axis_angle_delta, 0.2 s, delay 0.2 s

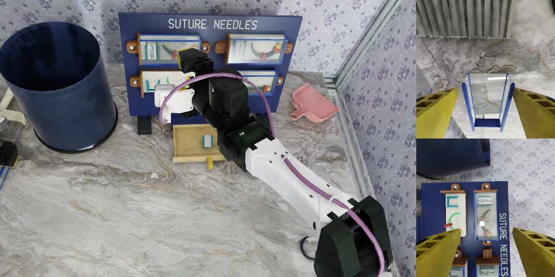R 498 -18 285, 85 49 -21, 24 0 97, 81. L 403 463 28, 0 1 -100, -12 -99 -1, 85. Camera -1 2 841, 51 -11 -85, -4 -99 11

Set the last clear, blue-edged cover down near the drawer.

right gripper: 8.0
left position: -0.5 -0.3 -0.7; rotation: -0.38 0.92 0.02 0.9; gripper: 8.5
